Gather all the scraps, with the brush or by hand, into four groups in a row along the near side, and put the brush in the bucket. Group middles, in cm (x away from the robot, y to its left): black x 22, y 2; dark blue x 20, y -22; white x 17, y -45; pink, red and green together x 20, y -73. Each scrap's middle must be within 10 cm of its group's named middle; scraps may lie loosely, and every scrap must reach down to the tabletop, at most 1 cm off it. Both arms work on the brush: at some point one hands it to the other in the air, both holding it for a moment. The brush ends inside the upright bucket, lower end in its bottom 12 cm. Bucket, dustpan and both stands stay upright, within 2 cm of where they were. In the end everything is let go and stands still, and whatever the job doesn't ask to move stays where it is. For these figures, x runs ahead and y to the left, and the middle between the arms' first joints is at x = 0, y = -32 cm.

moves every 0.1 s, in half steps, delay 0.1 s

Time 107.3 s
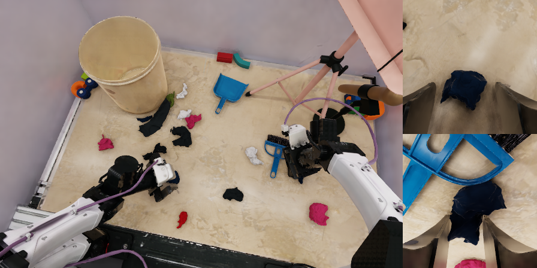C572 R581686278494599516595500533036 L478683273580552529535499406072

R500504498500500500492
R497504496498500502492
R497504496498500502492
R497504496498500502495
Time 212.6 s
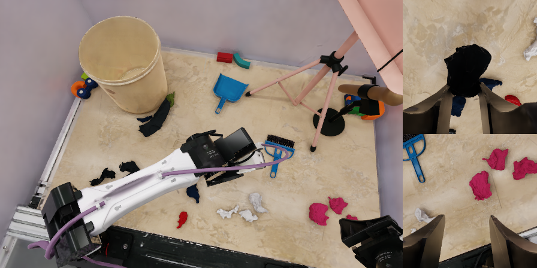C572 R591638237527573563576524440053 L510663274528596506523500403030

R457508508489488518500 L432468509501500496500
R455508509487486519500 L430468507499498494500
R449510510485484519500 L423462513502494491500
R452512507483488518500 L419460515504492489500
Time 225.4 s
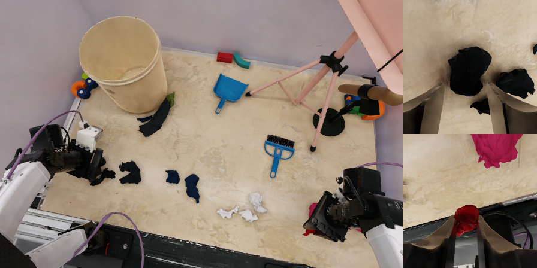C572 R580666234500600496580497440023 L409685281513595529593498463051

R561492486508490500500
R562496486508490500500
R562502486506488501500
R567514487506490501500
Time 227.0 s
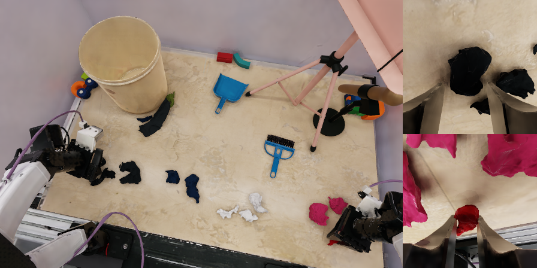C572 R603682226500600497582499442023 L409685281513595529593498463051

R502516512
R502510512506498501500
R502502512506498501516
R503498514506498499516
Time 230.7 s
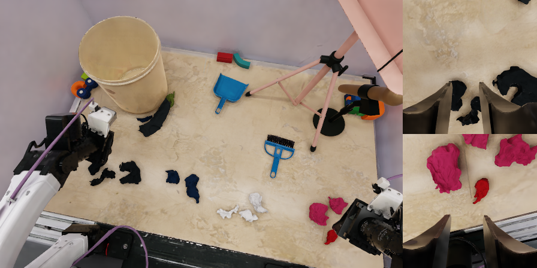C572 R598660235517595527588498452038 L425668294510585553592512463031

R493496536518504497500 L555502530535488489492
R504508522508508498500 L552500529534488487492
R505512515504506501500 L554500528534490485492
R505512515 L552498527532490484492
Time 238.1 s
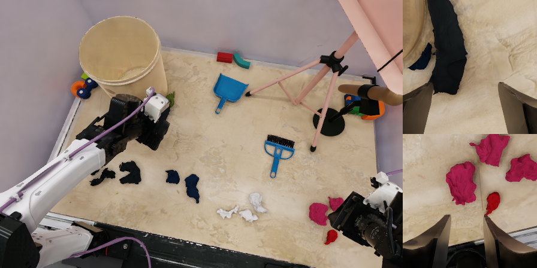C572 R596659241520591536587501451038 L461671311534579550578506438079

L497526474471520510500
L498524478471520510500
L499522476475516507500
L496518470479512506500
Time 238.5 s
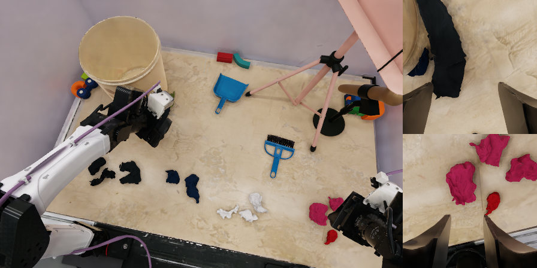C572 R596659241520591536587501451038 L462672313535584542573504432079

L493518465482508503500
L492516467484504503500
L495514472486504503500
L495514472486502503500
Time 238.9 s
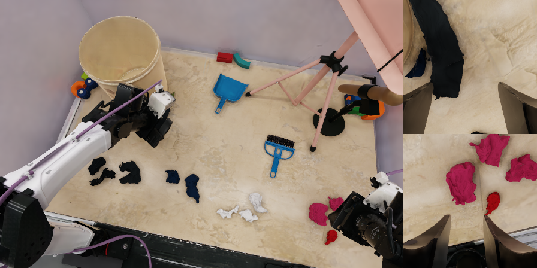C572 R596659241520591536587501451038 L462673312535585538571502429079

L495512474488502502500
L497510482490502502500
L498506488
L499504494
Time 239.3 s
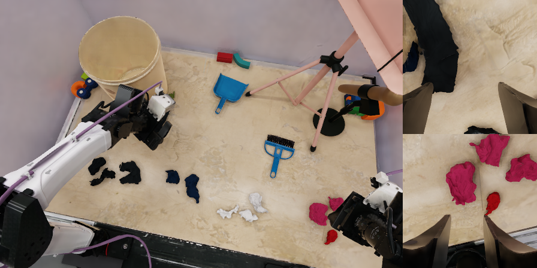C572 R596659241520591536587501451038 L461674309535588533570499429079

hold
L501498504
L501498506
L501498506
L501498506
L501498504
L501498504
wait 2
L488498500508502488500
L475498497512504477500
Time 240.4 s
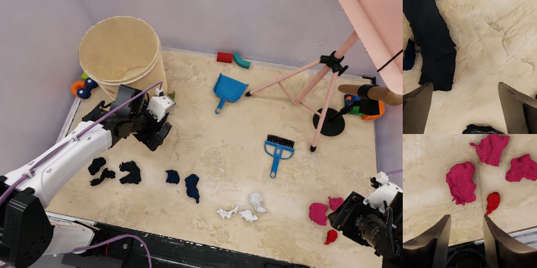C572 R596659241520591536587501451038 L461674309535588532570498428079

L466498492519508470500
L467492486524512465500
L481482496531516461500
L488480502537518460500
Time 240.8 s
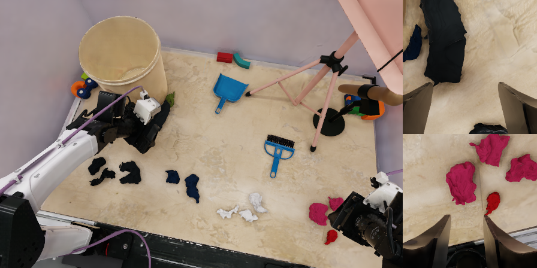C572 R596659241520591536587501451038 L454676307545582536570493429079

L489482508540520464500
L492486510540522466500
L494486513539522470500
L499488515539520472500
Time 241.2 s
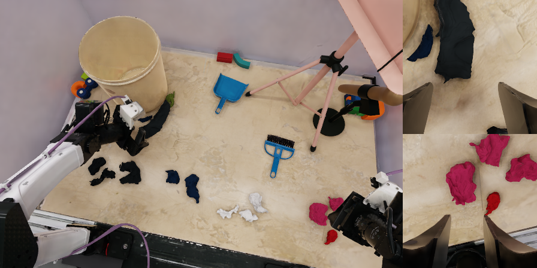C572 R596659241520591536587501451038 L449676309558568544566492425079

L507498513534518477500
L514512510527516483500
L522526506518514488500
L523536504511510492500
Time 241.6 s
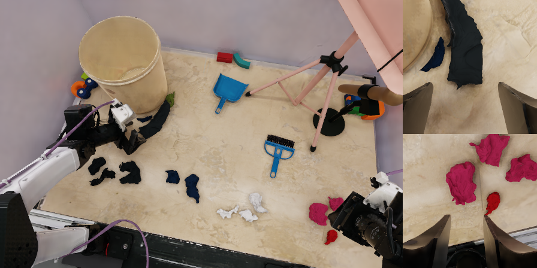C572 R596659241520591536587501451038 L448676312567555550561497421079

L525540501507506495500
L525540501505504495500
L524536497503504495500
L526532495
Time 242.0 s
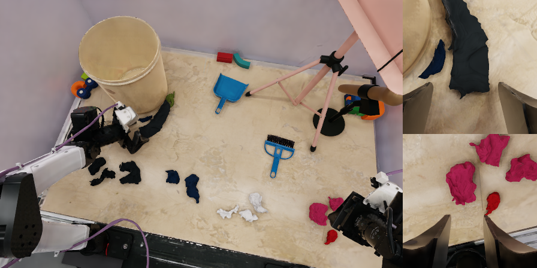C572 R596659241520591536587501451038 L449682315568553550560499420079

L520520490
L520514486499500496500
L523510479497492496500
L526510477495486497500
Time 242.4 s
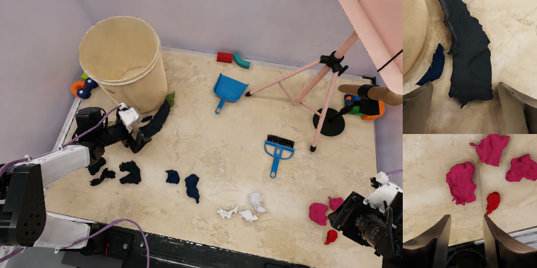C572 R596659241520591536587501451038 L450684316569551551559501419079

L535510471495474497500
L541508472496460499500
L545508471494450499500
L544508475494442499500
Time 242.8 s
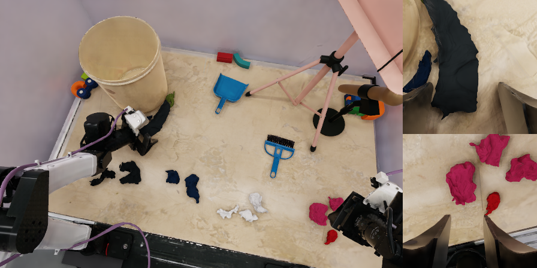C572 R596659241520591536587501451038 L457684314566550556565501424079

L532510484494440499500
L520510488494440499500
L504510491494448499500
L494510491494458499500
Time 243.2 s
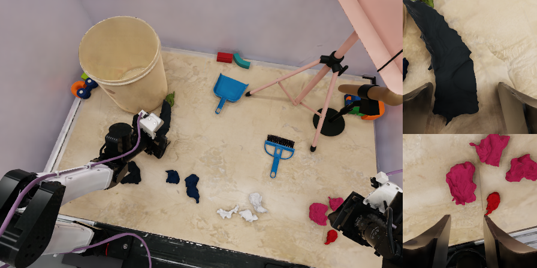C572 R596659241520591536587501451038 L466684312553551568578502438079

L482498493494468499500
L480486492496476499500
L480476492494480501500
L484466493494482501500
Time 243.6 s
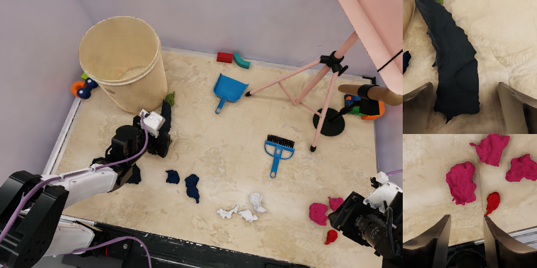C572 R596659241520591536587501451038 L465684312544553573585501447079

L491462498492482502500
L497458505492482502500
L502460508492482502500
L501462506490480502500
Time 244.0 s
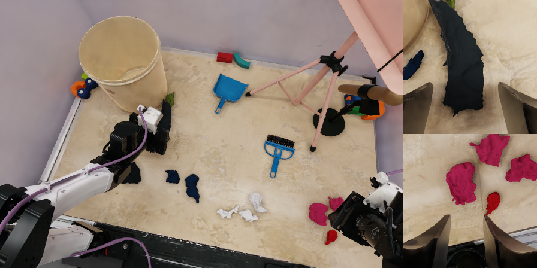C572 R596659241520591536587501451038 L464679313539555573588501452079

L502468508490480502500
L503468507490480502500
L501476504494484501500
L500484498496488501500
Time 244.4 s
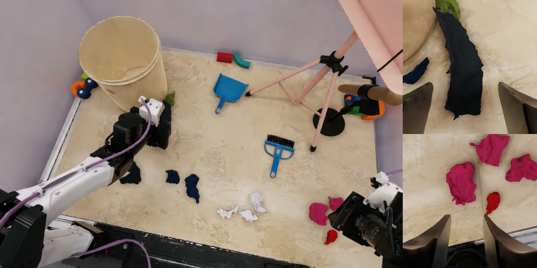C572 R596659241520591536587501451038 L465675316534559573590501457079

L497492493498492500500
L498492492500492498500
L501488496502494498500
L502486498504494497500
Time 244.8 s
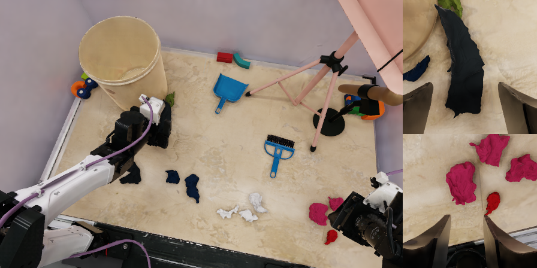C572 R596659241520591536587501451038 L464675315532561572591501459079

L502486498504494497500
L500486500504496497500
L500492500
hold
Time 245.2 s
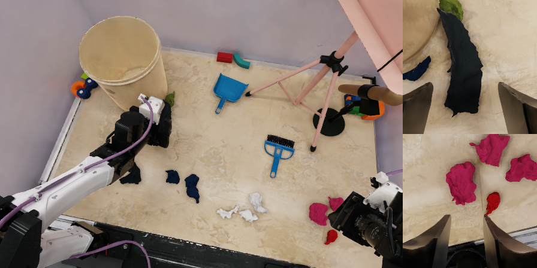C572 R596659241520591536587501451038 L465673315531560574592500461079

L498506498
L500506498
L500506498
L500506498
L500506498
L500506498
L500504498
L500504498
L500504498
L500504498
L500504498
L498504498
L498504498
L498504498
L498504498
L500516500493510505500
L500528500485520509500
L503538506485524509500
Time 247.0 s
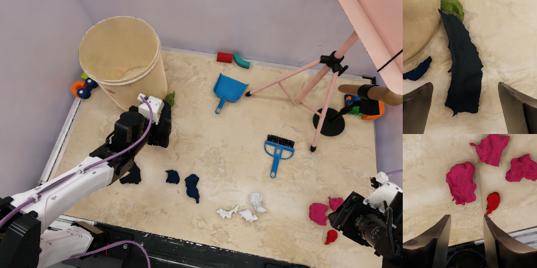C572 R596659241520591536587501451038 L465674315531560573592500461079

L506540511487522507500
L512528520494516503500
L517522523500512500500
L516516530504508497500
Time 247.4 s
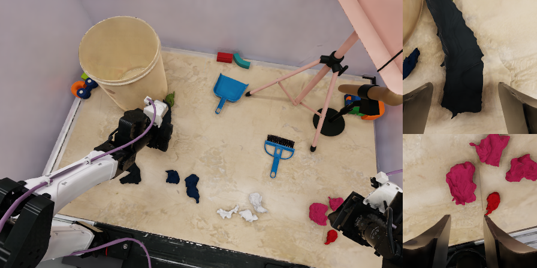C572 R596659241520591536587501451038 L464683313534569564588500453079

L517510535507506497500
L517504537509504496495
L514510530506504497495
L505524515504502499492
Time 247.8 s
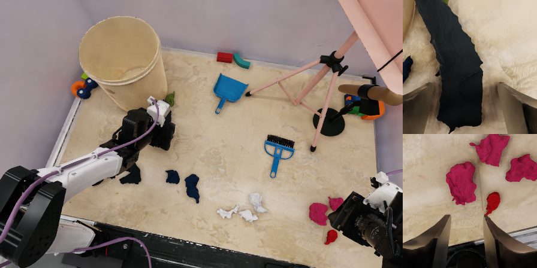C572 R596659241520591536587501451038 L466685316536567565588500452077

L498536500500502500492
L495536493496502503492
L491536487494502503492
L489536484491502506492
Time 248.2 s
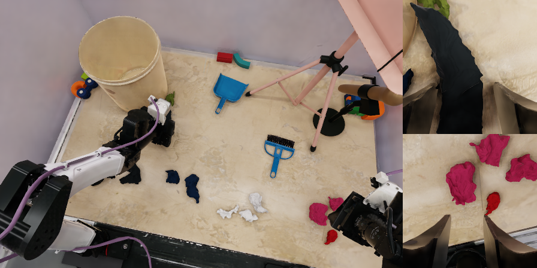C572 R596659241520591536587501451038 L468685319538562568587500451067

L488536482489502506492
L488538482489502506492
L486538480487502509492
L486538480487502509492
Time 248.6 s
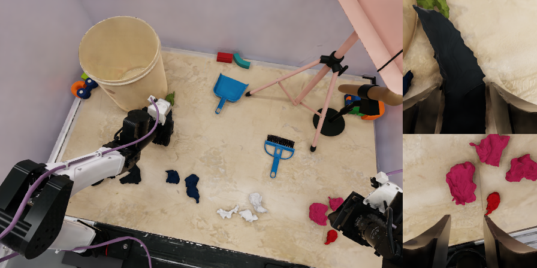C572 R596659241520591536587501451038 L468685319539561569587500451057

L486536480487500509492
L484536481487500509492
L484536481487500509492
L484536479487500509492
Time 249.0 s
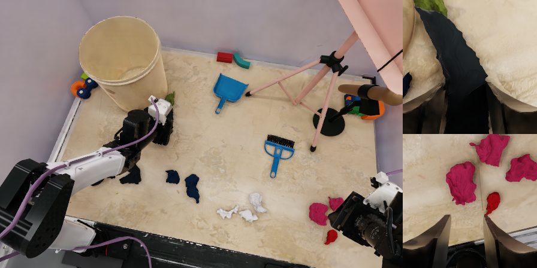C572 R596659241520591536587501451038 L469685320540561569587500450049

L484536479487498509495
L484536479485498509495
L487514474485498509506
L492490467485500509500
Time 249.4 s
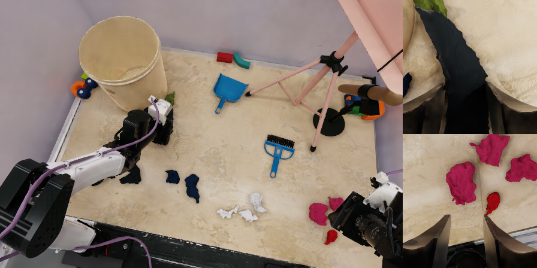C572 R596659241520591536587501451038 L469685320540561569587500450049

L496466460485500509500
L498444460487498507500
L510422468492490500500
L517404481498480490500
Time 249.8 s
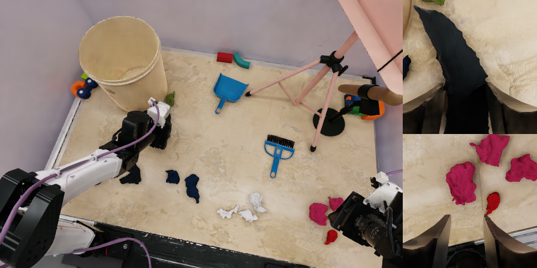C572 R596659241520591536587501451038 L466684314536568564587500450049

L523394492501466482500
L522392496503456475500
L519402494501448471500
L517410491500446469500
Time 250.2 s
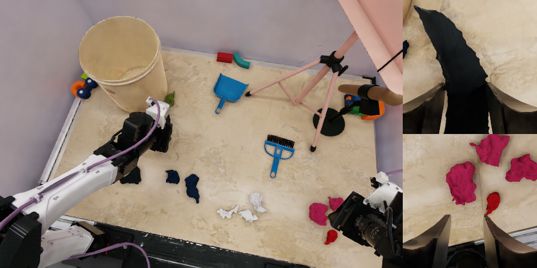C572 R596659241520591536587501451038 L469676308532570564592496460049

L512416490498444470500
L512420488501444471500
L511424486501444471500
L509430482501446473500
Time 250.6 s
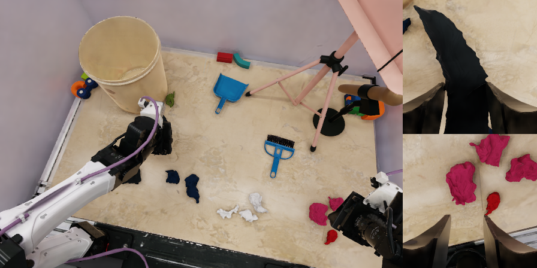C572 R596659241520591536587501451038 L470671304522571567597487481049

L504440481501446473500
L503444481501446475500
L498448480502444477500
L492450481502444479500
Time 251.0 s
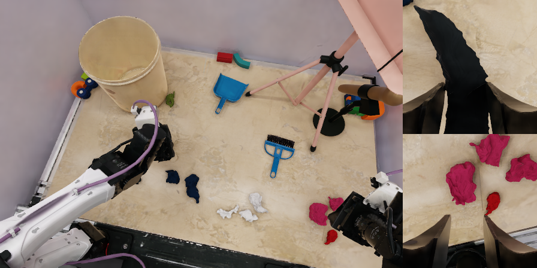C572 R596659241520591536587501451038 L470669298513574567598481503049

L481450485502442479500
L469452490503438481500
L459454500501436484500
L454456505502434487500
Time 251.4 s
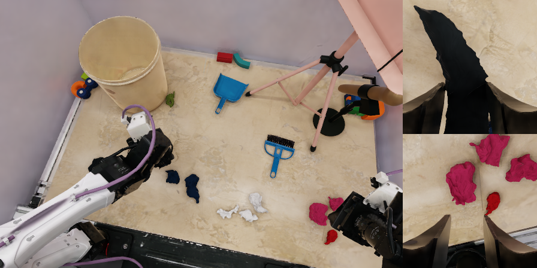C572 R596659241520591536587501451038 L467669293500577564594478527049

L449460510500434492500
L442464515499434496500
L436472518498434502500
L433478521498434509500
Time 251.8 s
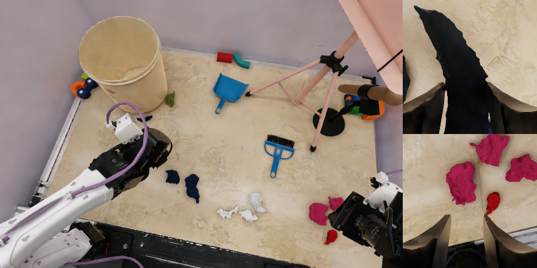C572 R596659241520591536587501451038 L461668292485580559583477552049

L430480519499438515500
L428480520500440520500
L426484520501442526500
L425486521502444532500
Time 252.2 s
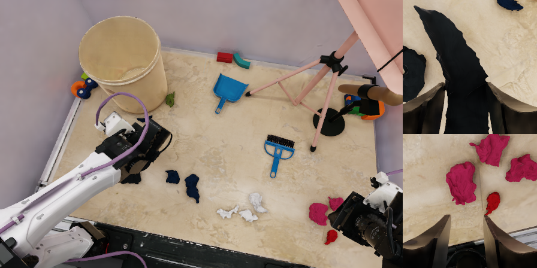C572 R596659241520591536587501451038 L453669294466581547567486573049

L428496518503448538500
L430502515506452542500
L441510513508462541500
L452514513509468539500
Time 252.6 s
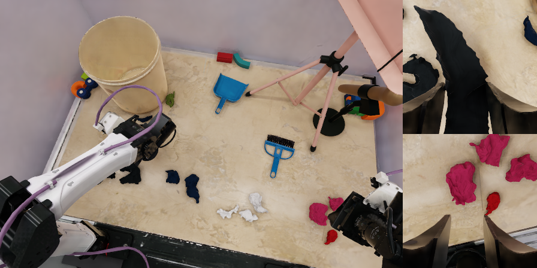C572 R596659241520591536587501451038 L445674295444576533551499586049

L464498513512478530500
L475494517514486520500
L483490518517492513500
L487492519516496509500
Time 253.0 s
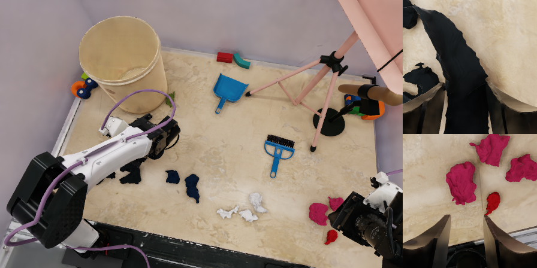C572 R596659241520591536587501451038 L441680295433569526542506591049

L489500516512496508500
L488500512510498508500
L488500510510498508500
L488500510510498508500
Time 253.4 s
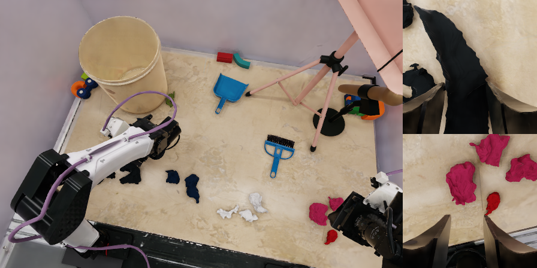C572 R596659241520591536587501451038 L441682296432568527541505591049

L488502510510498508500
L490502512510498508500
L488496510510498508500
L490490510509498506514
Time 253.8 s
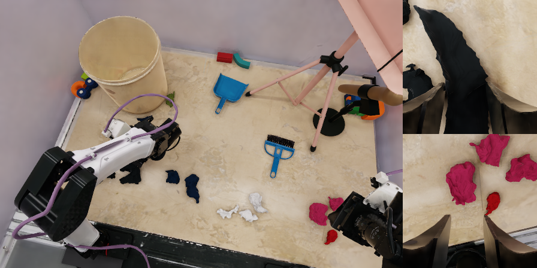C572 R596659241520591536587501451038 L441685296432568527541505591049

L490488510509498506513
L491488508509498506511
L491490508507498505500
L491490508507498505500
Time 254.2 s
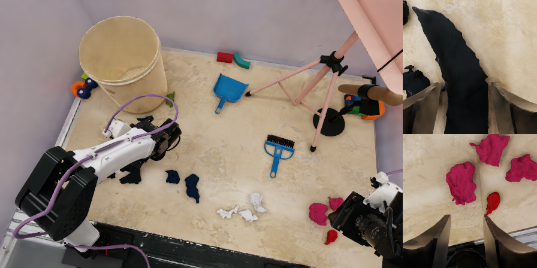C572 R596659241520591536587501451038 L441685296431567528541504591061

L491488508507498505500
L491490506505500505500
L493492503
L494492501
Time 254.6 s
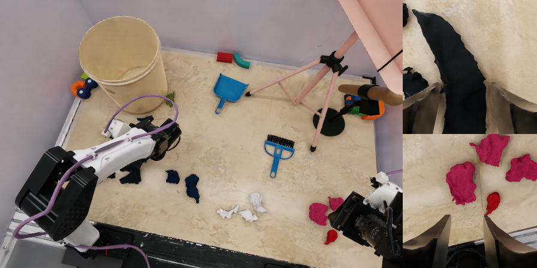C572 R596659241520591536587501451038 L440684297430566529540502592061

L496494501
L498496498
L500496498
hold
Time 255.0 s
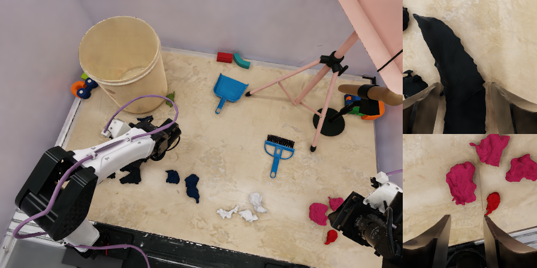C572 R596659241520591536587501451038 L440684297430565529540502592061

hold
hold
hold
hold
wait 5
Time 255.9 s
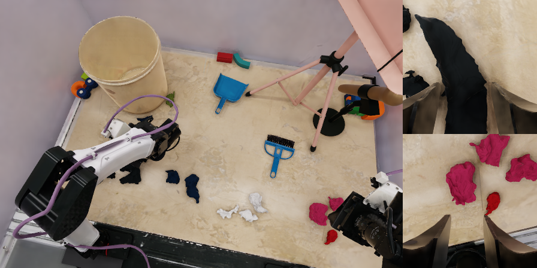C572 R596659241520591536587501451038 L439684297429564529540503592061

R488502523504494499515 L502472502
R476504545506490499515 L502446502
R464506570510484500526 L502432500493504495500
R463506584512486500516 L505430503486508492500
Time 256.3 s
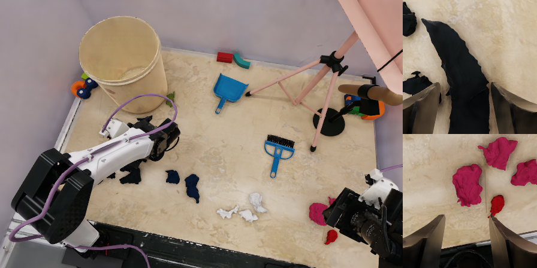C572 R593659244517591538590501457054 L439680296429564529540503592061

R477502572512494498511 L506450501484508491500
R478498577516494497516 L503466495476512490500
R477494584518492497515 L504476491469516490500
R476494586520490496511 L507476493471518487500
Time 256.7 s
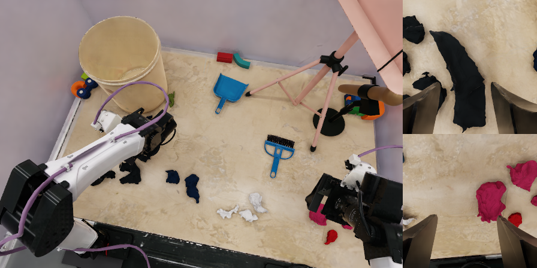C572 R586661253512590542594504466077 L439672297432568528543506590061

R471494591520488498500 L509472494473520485500
R467494594522486498500 L511472492472522483500
R469492592522488498500 L511476492472522483500
R463492595522484500500 L511478492474524483500
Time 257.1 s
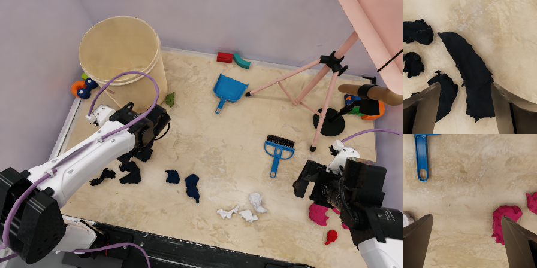C572 R580663264507587548597505476082 L438668295437574524550514585061

R461492595522484500500 L511480492474526481500
R462492591523484502500 L513482491478526482500
R457492594523480502500 L513484491478528480500
R453492595523478504500 L513488491480530479500
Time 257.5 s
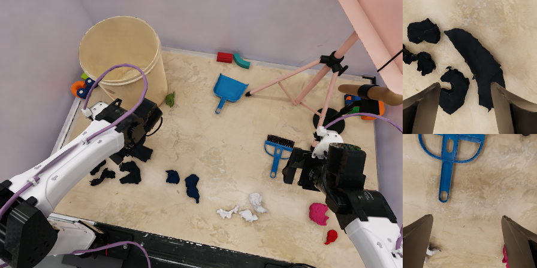C572 R574664276502584555599507486082 L437665292444580521560521577061

R452490591523476504500 L513492491480528481500
R447490594525474503500 L511494492482530481500
R442490592525472503500 L512500490484532481500
R440490593525472503500 L510502490484532481500
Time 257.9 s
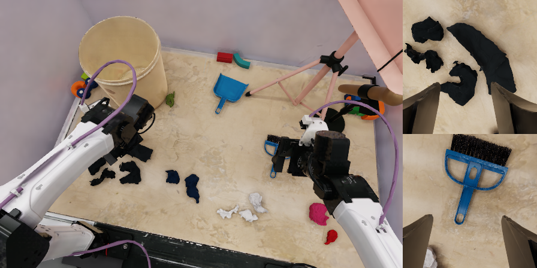C572 R567665286495580559600509496082 L437663290451585520568523569061

R436490594525470505500 L510504488486532480500
R434488592527468505500 L513504491488534480500
R432488590527468505500 L513508493488534480500
R427488589527466505500 L513506495490536480500
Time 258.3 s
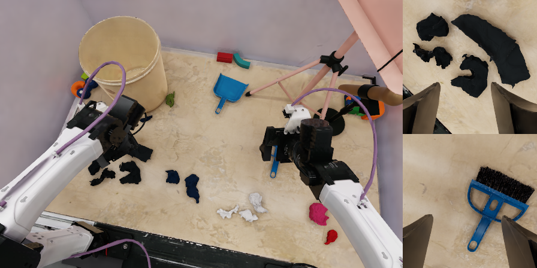C572 R559667297485576564599510511082 L435661286459589519578524558061

R423488588528466507500 L514506499492536477500
R424486584526466507500 L516506499494538479500
R420486581526466507500 L516506501498538478500
R417486577526466507500 L516506501498540478500
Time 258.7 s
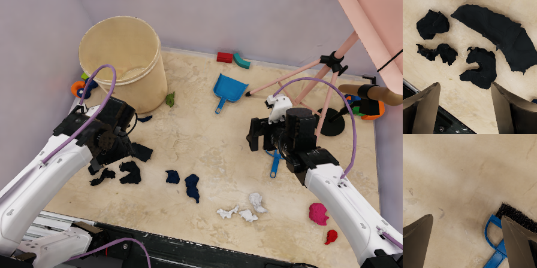C572 R548668307474570567596511526082 L434661283467593519586521546061

R415488575526466507500 L517504503500540478500
R411490568526466507500 L517504505502540479500
R408490564526466509500 L517504505504540481500
R406488561526464509500 L517504505504540481500
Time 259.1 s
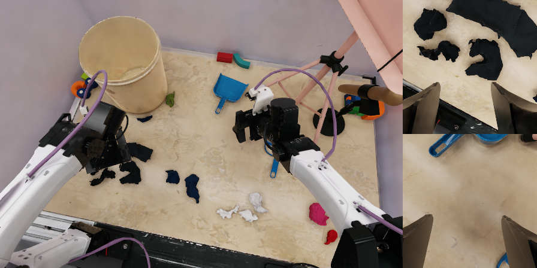C572 R536669316462564567590511541082 L433660280476595521593516532061

R430484548522474508500 L518504511505532483500
R429484544522474508500 L517502513505532483500
R424484539522474508500 L519502513507534482500
R409488544522468508500 L516502509509538482500
